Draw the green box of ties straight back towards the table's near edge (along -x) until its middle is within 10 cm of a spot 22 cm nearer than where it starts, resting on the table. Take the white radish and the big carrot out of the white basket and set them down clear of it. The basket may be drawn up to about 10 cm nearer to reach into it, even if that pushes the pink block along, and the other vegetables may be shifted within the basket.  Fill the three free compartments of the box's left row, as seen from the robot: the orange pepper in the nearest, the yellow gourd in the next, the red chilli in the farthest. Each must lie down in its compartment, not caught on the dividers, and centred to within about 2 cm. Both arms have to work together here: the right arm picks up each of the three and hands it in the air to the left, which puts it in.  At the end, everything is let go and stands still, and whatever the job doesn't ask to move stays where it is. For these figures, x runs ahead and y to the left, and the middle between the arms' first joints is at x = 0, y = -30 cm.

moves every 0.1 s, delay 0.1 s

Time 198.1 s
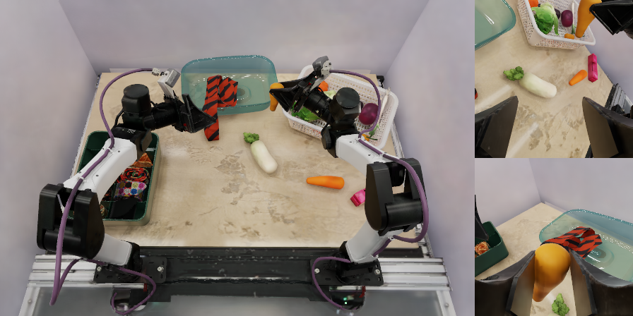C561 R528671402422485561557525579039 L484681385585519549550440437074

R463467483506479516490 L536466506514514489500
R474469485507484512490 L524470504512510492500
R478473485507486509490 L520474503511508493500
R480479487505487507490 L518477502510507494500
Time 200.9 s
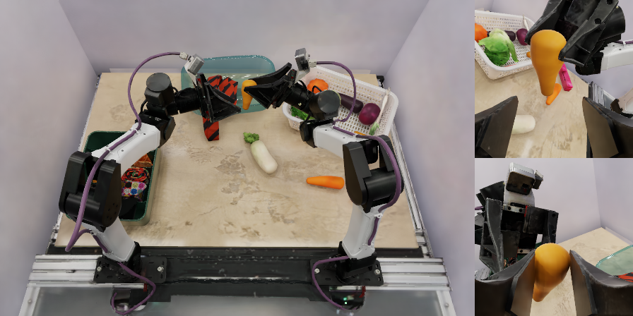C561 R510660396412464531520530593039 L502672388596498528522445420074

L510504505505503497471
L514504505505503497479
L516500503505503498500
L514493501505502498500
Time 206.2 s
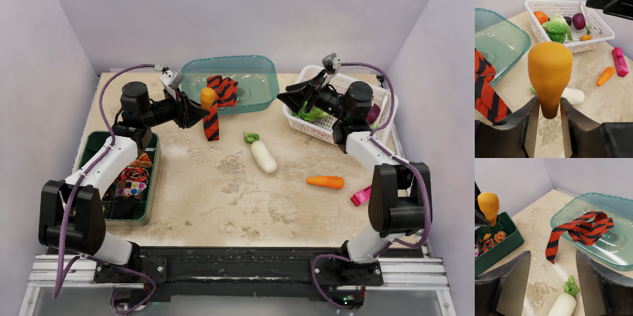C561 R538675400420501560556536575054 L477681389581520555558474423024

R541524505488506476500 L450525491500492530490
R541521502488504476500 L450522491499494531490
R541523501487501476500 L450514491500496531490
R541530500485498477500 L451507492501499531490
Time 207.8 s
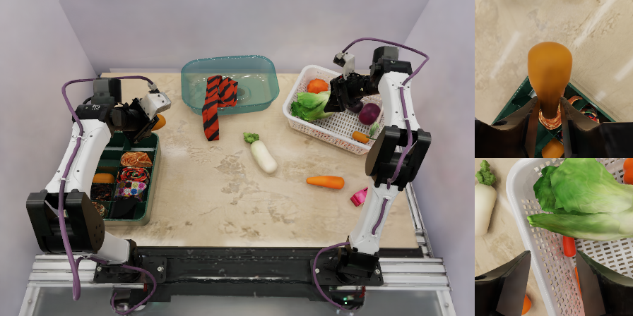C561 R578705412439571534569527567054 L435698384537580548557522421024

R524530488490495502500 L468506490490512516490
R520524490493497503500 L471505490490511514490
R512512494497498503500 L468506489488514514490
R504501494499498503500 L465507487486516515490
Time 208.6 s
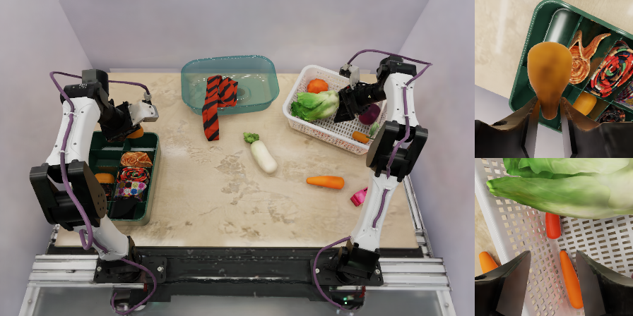C561 R586716409439575525567533566054 L416704383520595525532518407024

R497491498501500504500 L460510480479523508490
R497491499501500504500 L462510480480522506490
R496492500501500503500 L469508480483518504490
R497492501502500503500 L475506482487514501490
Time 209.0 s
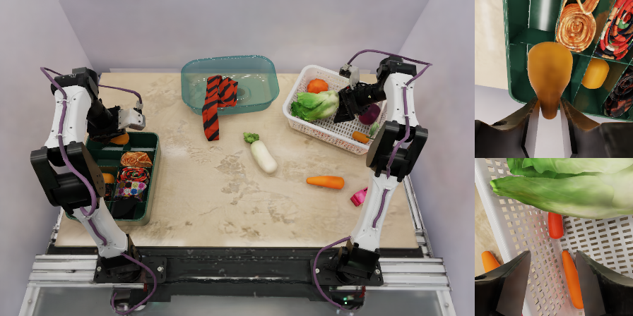C561 R586716409438574524567534566054 L403708382513599507513506401024

R498495501 L481504484490510499490
R499496500 L484502487492507498490
R500497500 L486502489493505498490
R501498500 L489502489494504498490
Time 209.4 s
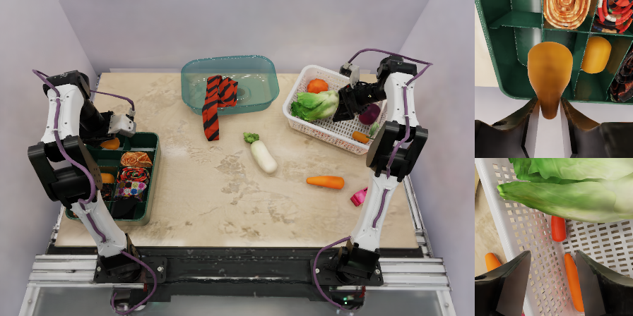C561 R585714409436573525566535567054 L396711381510599500505500400024

R501498500 L492501489494503497490
R501498500 L492500490494502497490
L493500490494502497490
L493501490494502497490
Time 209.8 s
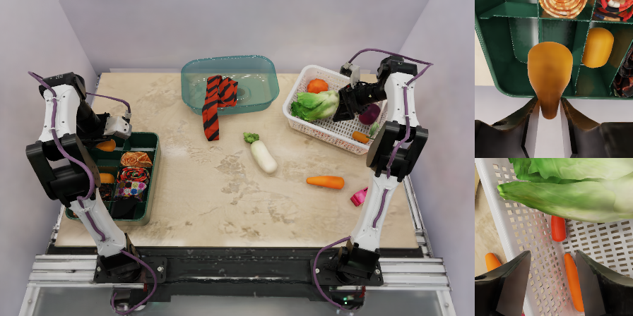C561 R585714409436573525566535567054 L393712381510599499502498400024

L495500489495501497490
L497498489495501497490
L500497490495501497490
L501497491495501497490
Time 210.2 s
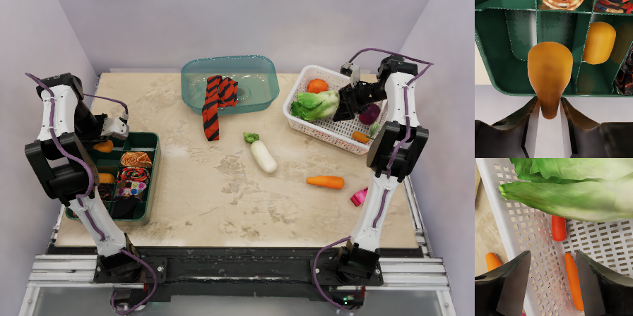C561 R585714409436572525566535567054 L391713380510600498502497400024

L502497491496501497490
L502497491496501496490
L502497490496500496490
L502498491496500497490
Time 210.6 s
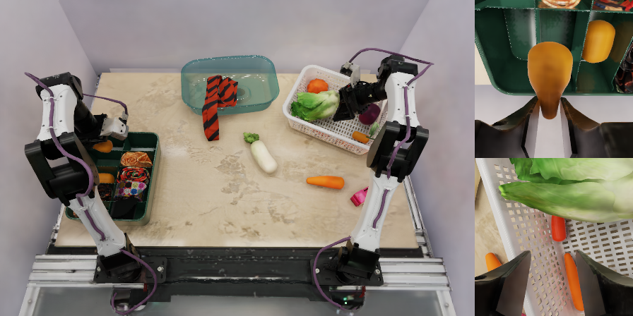C561 R585714409436572526566535567054 L390713380510599497501497400024

L504500493497500497490
L505501496498500498490
L504501499
L503501501
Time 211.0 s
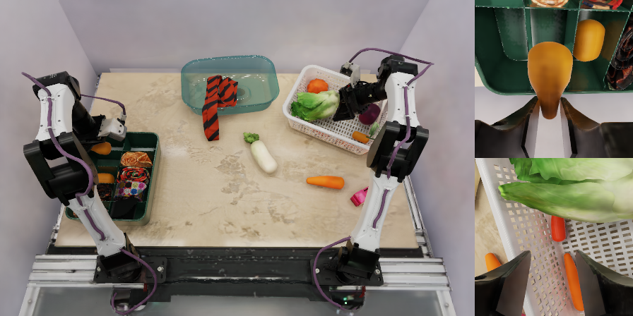C561 R585714409436572526566534567054 L390712378511599493501493400024

L502501501
hold
hold
hold
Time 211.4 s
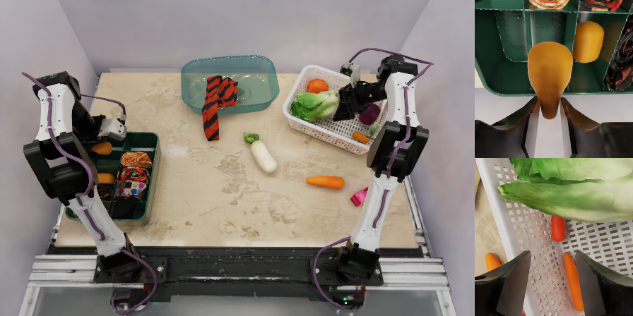C561 R585714409436572526566534567054 L391712378512599493501493400024

R498514501499499503480 L501513500502500501490
R496527503499499507480 L503525500504501502490
R493539505499499510485 L503533499505501502490
R490545507500498512500 L502527504508502503490
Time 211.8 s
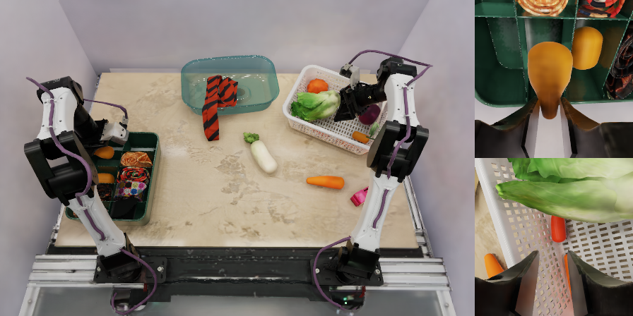C561 R585716408435571525565536566034 L392719376514599490501490401024

R488543508501498510500 L499515512511502505490
R487542507501498508500 L499512511509502504490
R486539504500498506500 L499512510508502504490
R486535504500499505500 L499514509507501504490
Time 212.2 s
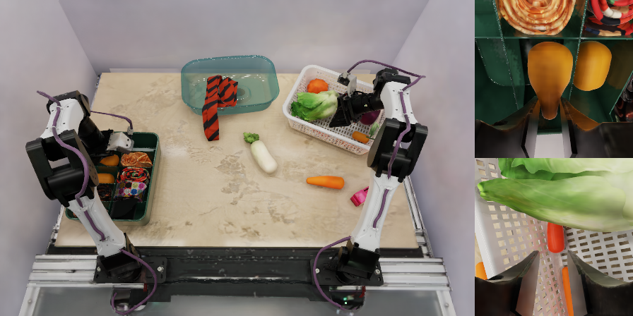C561 R583725409430567525563540567034 L392728375513599493501492400024

R488527504500499504500 L499509508506501503490
R486525503500499504500 L499508508505501503490
R485523502499499503500 L499508507505501503490
R483523501499499503500 L500511504503501502490
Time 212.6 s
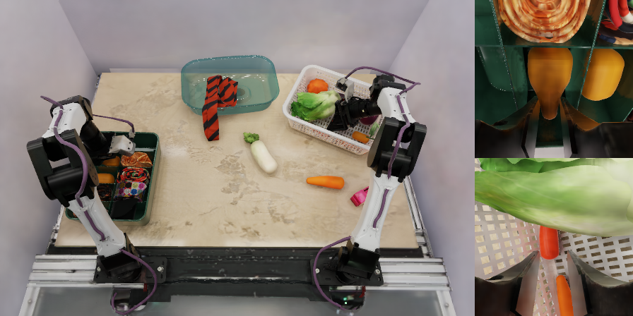C561 R582732409429566527562540567034 L392732377512599496501496400024

R484517501499499503500 L501509503502501502490
R485515502499499503500 L501504504502501502490
R487512502499499503500 L501503503
R487513501499499503500 L501503501
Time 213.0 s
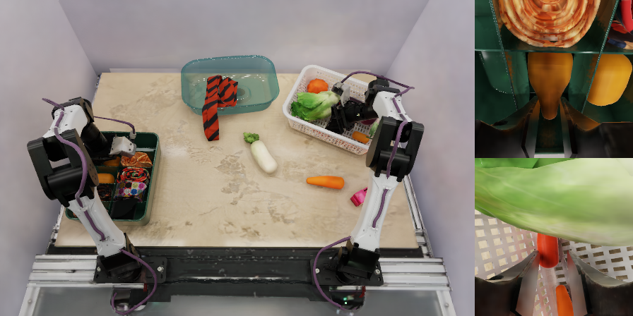C561 R581735409429565527563540567034 L392733377511599497501497400024

R485515499498498503500 L501503501
R485515498498498503500 L502503500
R486514499498498502500 L501503500
R488513500
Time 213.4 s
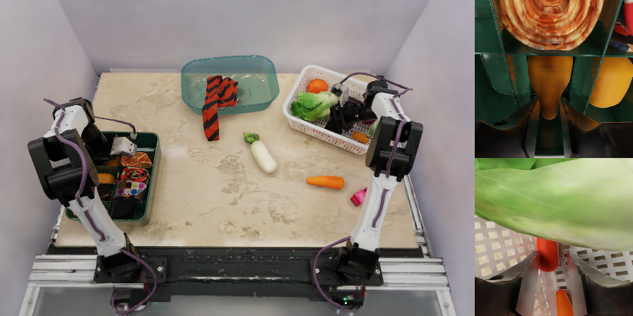C561 R579736409429565527562541567034 L392734377511599497500497400024

R490511501 L499499501
R491510500 L498498502
R491510499 L498498502
R491510499 L498498502
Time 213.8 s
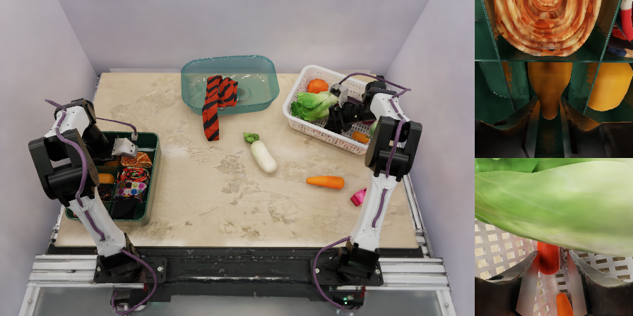C561 R579737409428564527562541567034 L392735377511599497500497400024

R492510499 L499498502
R494510498 L499498502
R497509498 L499498502
R499506498 L499499501
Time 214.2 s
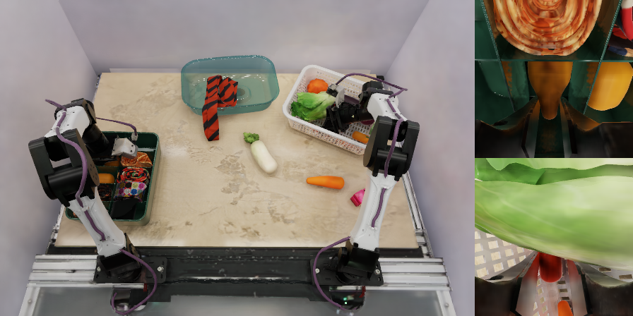C561 R577738410428564526561541568034 L392735377510599497500497400024

R500504498 L500499501
R500504498
R501504498
R501503498
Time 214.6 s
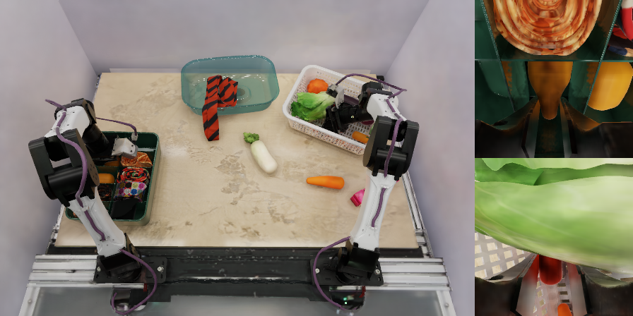C561 R576738410427563526560542568034 L392735377510599497500497400024

R501504498
R501503498
R501503498
R501503498
R501503498
R501503498
R501503499502497497495
R500503500505493494495
R500503500505494494500
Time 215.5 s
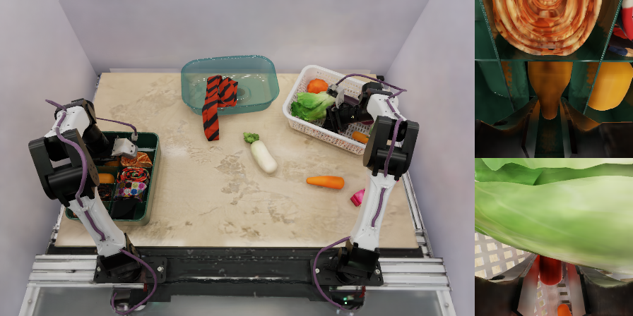C561 R576738410427563526560542568031 L392735377510599497500497400024

R500503500504495495500
R500502500503496495500
R500502500503496495500
R500502500503496495500
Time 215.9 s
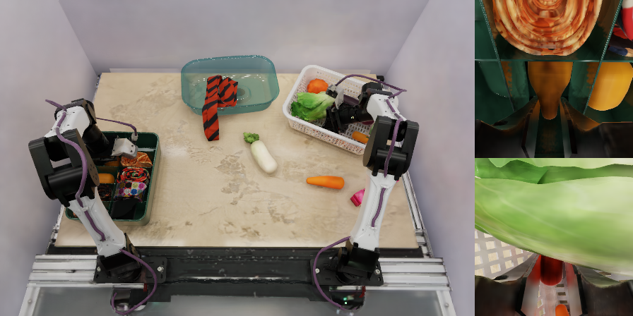C561 R576738410427563525559540571029 L392735377510599497500497400024

R500502500502497495500
R500502500502497495500
R500502500502498496500
R500502500501498496500
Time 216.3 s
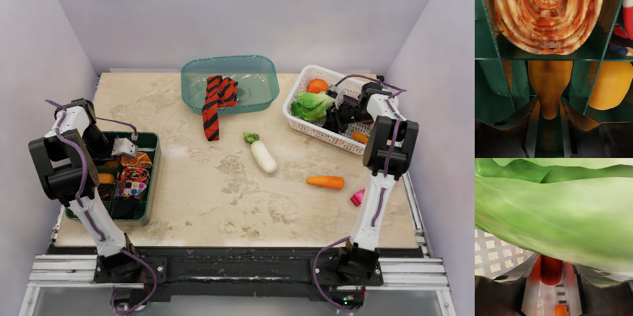C561 R576739410426563525558539571029 L392734377510599497500497400023

R500502500501498496500
R500502500501498496500
R500502500501498496500
R500502500501498496500
R500502500501498496483 L500499501500500500514
R500502500501498496483 L500499501500500500509
R500502500501498496487 L500500501500500500508
R500501500501498496487
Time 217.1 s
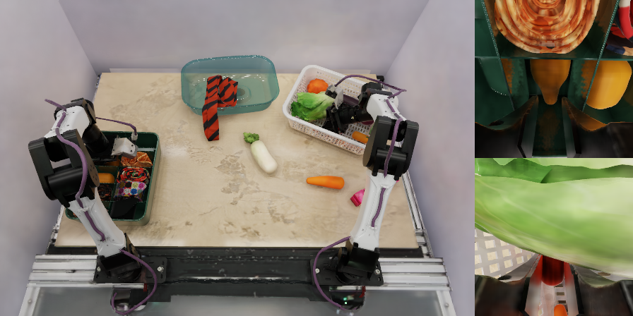C561 R576739410427563525558539572025 L392734377510599498500498400028

R500501500501499497487
R499501500501499497490
R508491494501499497490 L500487501
R518481488 L500472501
R524466484501499497490 L500458501
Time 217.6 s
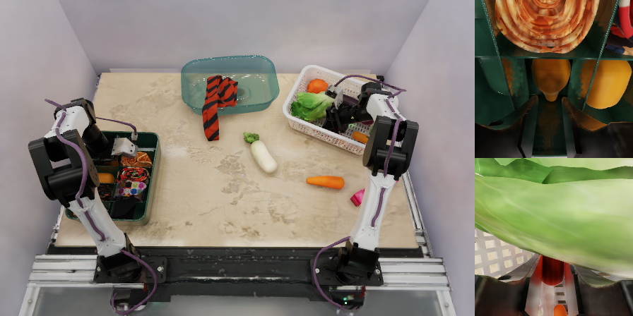C561 R576739410427563525557538573025 L392733377510599498500497400029

R530453481 L500449500
R527432485 L503443496500501499500
R520433492503502499490 L504458493
R510415499506501500490 L508457489498501498500
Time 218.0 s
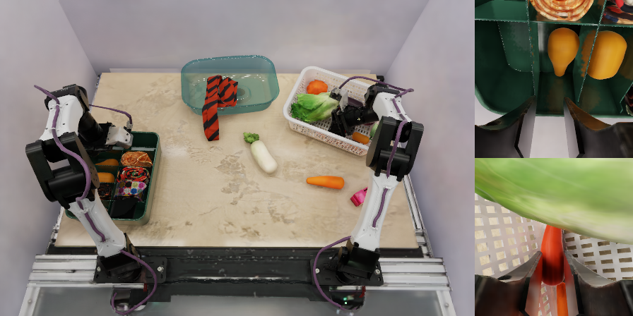C561 R582736404428567520557540571025 L391720381508600502500502400031

R504427501507501501490 L509474486495501497500
R502417502509501501490 L518469488497503495500
R500410499509501501490 L526463490499504494500
R500420499509501501490 L524469490499504495500
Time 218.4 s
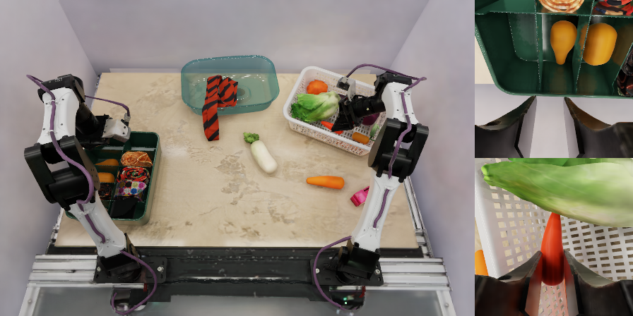C561 R584723405429568520558540571025 L393712380509600502499502400031

R491423497510500503490 L530471492501505494500
R480434490508500505490 L534479491501505493500
R473435489508499506490 L537482492502506492500
R461437491507499507490 L541483494503507491500
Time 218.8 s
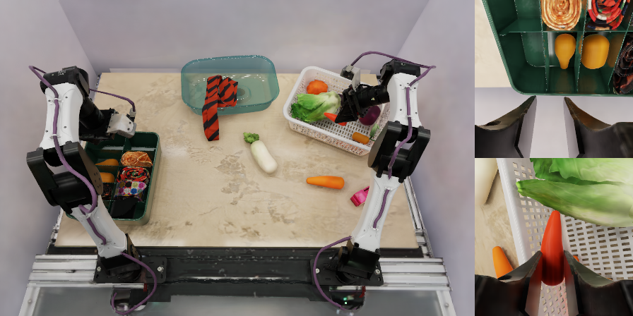C561 R583712405429568520557538573025 L401704381513599505492506400031

R453442489504499508490 L543485493503506491500
R449451488500499510490 L543489492502506491500
R447460487497499511490 L544492492502506491500
R449464487496500512490 L543494493502505490500
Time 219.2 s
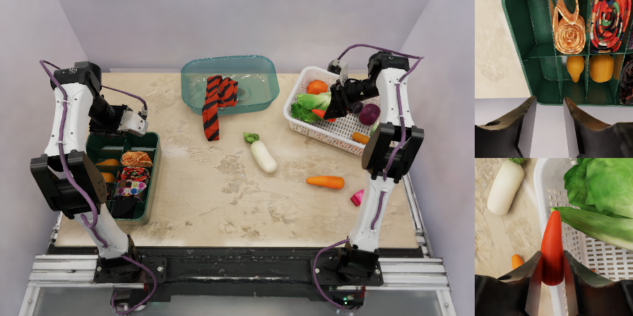C561 R568705402427567515552540575025 L416698382520597510482514403031

R450465486495501512490 L542494495503505490500
R450464486496501512490 L542493497503504490500
R449461488499501512490 L542492499504505491500
R449459490501501513490 L542492499504505491500
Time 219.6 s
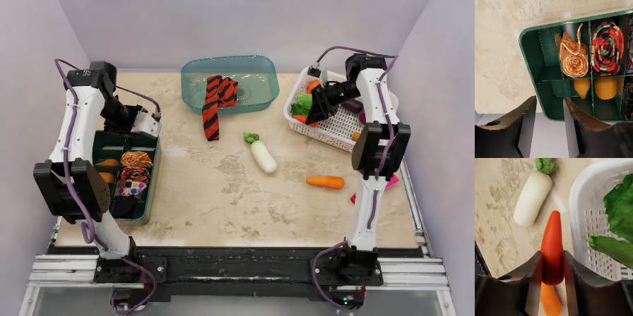C561 R555707398424565505549551571025 L427695381526596512476519405031

R449457493503501513490 L542493499504505491500
R449457495504502514490 L541492500504504490500
R450458495504501514490 L541492500504504490500
R450459495503501514490 L541492501504504490500
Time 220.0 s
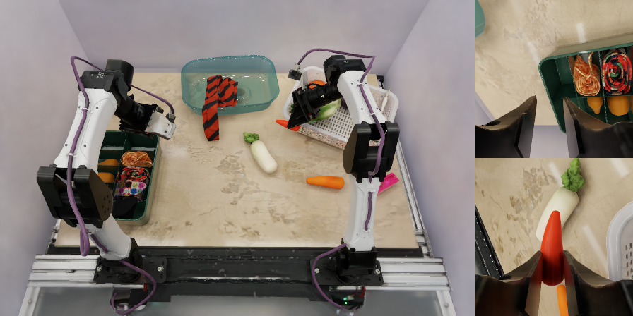C561 R539706394421562498544559567025 L441692382534593516469527409031

R449458496504501514490 L541492501504505491500
R449458495503501515490 L541492501504505491500
R449458494503500515490 L541492502504505491500
R449456495503500516490 L541492502505505490500
